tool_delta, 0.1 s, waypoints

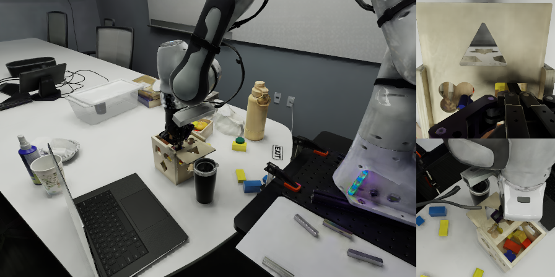R -93 475 679, 0 100 -1, -74 0 -68, 1. Camera 602, 1 54 84, 100 -2 0

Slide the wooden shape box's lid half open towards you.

R503499497500499501499
